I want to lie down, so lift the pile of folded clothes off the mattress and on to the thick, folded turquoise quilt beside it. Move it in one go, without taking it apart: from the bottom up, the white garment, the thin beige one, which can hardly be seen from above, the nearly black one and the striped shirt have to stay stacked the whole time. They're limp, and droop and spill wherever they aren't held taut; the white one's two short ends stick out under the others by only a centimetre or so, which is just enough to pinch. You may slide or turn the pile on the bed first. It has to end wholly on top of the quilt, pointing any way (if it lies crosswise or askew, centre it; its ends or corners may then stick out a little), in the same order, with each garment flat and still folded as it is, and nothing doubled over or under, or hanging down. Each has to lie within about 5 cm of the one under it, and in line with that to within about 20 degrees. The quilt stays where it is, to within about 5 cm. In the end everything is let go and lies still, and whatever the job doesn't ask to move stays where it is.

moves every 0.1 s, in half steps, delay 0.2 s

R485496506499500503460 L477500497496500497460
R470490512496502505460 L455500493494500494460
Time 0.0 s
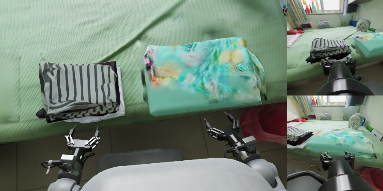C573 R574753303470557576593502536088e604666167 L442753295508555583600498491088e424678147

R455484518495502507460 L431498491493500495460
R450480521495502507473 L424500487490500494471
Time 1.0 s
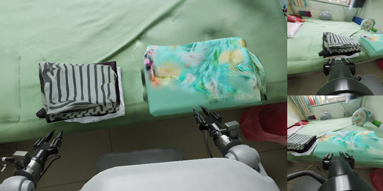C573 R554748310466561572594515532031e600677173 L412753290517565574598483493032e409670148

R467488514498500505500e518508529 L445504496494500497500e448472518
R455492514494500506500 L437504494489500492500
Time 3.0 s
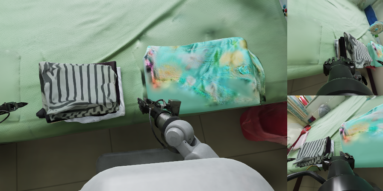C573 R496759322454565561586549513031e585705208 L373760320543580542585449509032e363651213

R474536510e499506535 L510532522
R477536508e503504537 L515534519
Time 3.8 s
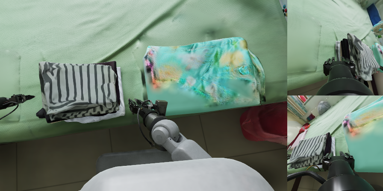C573 R487770324454565560586549513031e580709216 L376770329543580542585449510032e365656225

R495514503 L504514507
R496512505 L503512505e502496520
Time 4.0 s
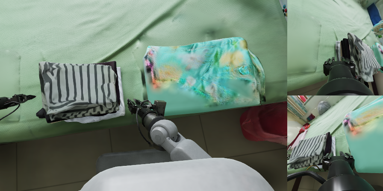C573 R486771325454565560586550513031e580709217 L376771329543580542585449510032e366657226

R495506503 L501508502e500492516
R497500502 L496504497
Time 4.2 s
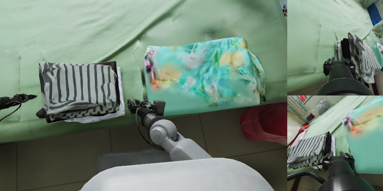C573 R486773325454565560586549513031e581709218 L377772330543580542585449510032e366657227

L495500498
L494500501
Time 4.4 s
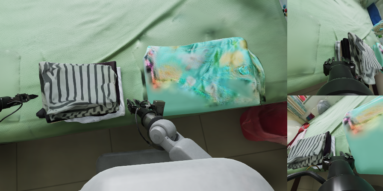C573 R486773325454565560586549513031e580709218 L378773330543580542585449510032e366656229

L496500500
hold
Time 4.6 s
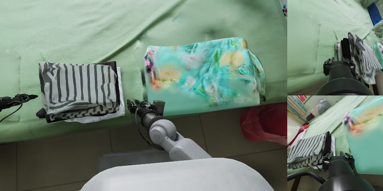C573 R486773325454565560586549513031e580709218 L377773330543580542585449510032e366656229

hold
hold
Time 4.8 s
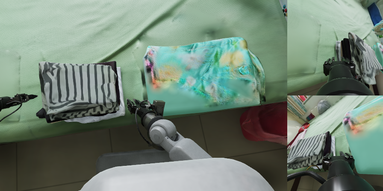C573 R485773325454565560586549513031e580709218 L377773330543580542585449510032e366656229

R487514510498498501500 L507516501
R477526520 L516530505499500498500
R481524520 L518532504
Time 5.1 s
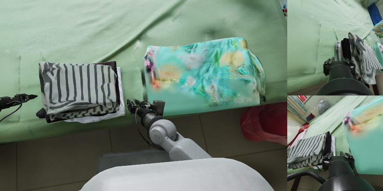C573 R484774326453565560586550513031e579709219 L377773331543580542586449510032e366657229

R486522517 L516528505
R486522517 L512524505
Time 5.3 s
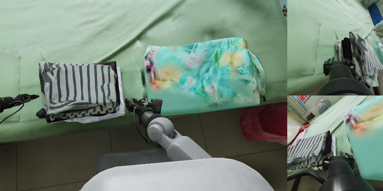C573 R482776327453565559586550513031e578710221 L379776331543580542585449510032e367658230

R485520518498498501500e491502530 L515526503e507504521
R487518514e497500531 L513524502e505500522
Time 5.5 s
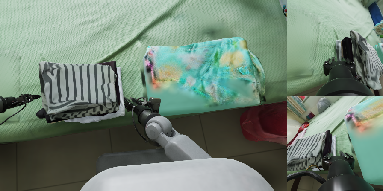C573 R481779329453565559586550513031e575711223 L380779332543580542585448510032e368660232

R493516516 L507522505
R493518513 L509518509
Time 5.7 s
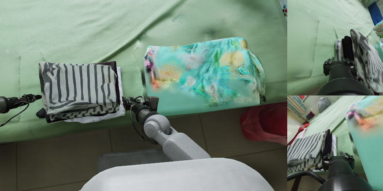C573 R479780331452565559585550514031e575711226 L381781332544580542585448510032e369660234

R490516515 L512518509
R491512512 L508516507
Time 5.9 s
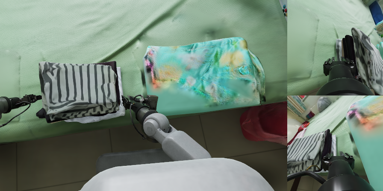C573 R479782332452565558585550514031e574711227 L382783332543580542585448510032e369661235

R492510511e499498523 L507514505
R491508512e503498526 L507512505e505498518
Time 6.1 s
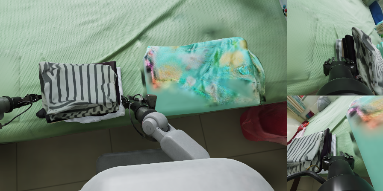C573 R477784333452566558585550514031e573711229 L383784333543580542585448510032e370662236

R497506506 L506510503e503496517
R502506499 L507508501
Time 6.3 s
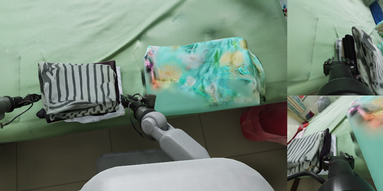C573 R477784334452565559585550514031e573711231 L383785334543580542585448511032e370662237

R502504495 L508506498
R501506497 L508506498
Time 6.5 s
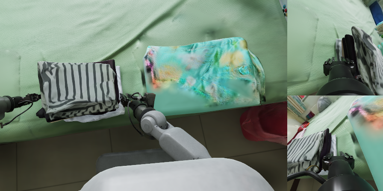C573 R476784335452565559585550514031e573711232 L383785334543580542585448511032e370662238

R501506497 L508504498
R501508497 L508504498
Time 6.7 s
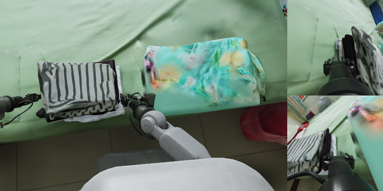C573 R476784335452565559585550514031e573711232 L383785334543580542585448511032e370661238

R501506497 L508504498
R501506497 L508504498
R501506497 L508506498
R501506497 L508506498
R500500500 L500500500
hold
R502500499
hold
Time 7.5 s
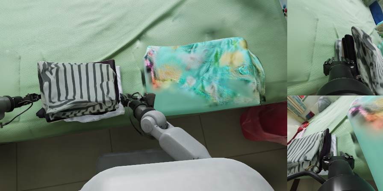C573 R476784335452565559585550514031e573711232 L383785334543580542585448510032e370661238

hold
hold
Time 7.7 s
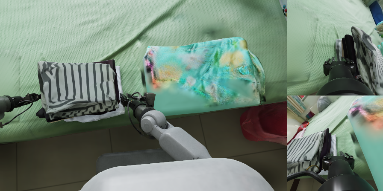C573 R476784335452565559585550514031e573711232 L383785334543580542585448510032e370661238

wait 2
R502500499500500500469 L502502499500500500469
R500500500500500500469 L502502499500500500469
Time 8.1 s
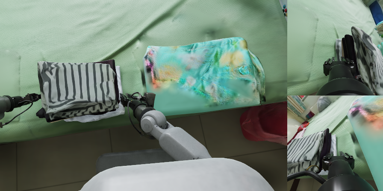C573 R476784335452565559585550514031e573711232 L383785334543580542585448510032e370661238

R504504500500500500480 L495504498499498503478
L489506497499498503491
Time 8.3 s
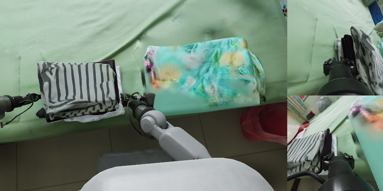C573 R476784335452565559585550514001e573711232 L384784335545579542584447510010e370662238

L491504496499498503491
L491504496499498503491
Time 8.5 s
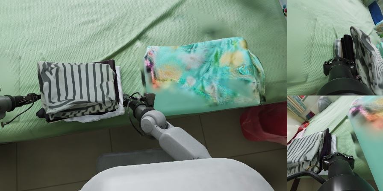C573 R476784335452565559585550514000e573711232 L384784335544579542585447510010e370662238

L491504496
R496506505 L492506498
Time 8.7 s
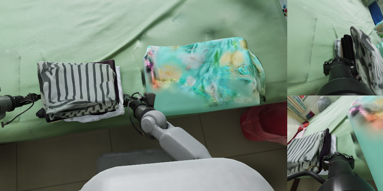C573 R476784335452565559585550514000e573711232 L384785335544579542585448510010e370662238

R495508507 L492506498
R494504506 L492506498
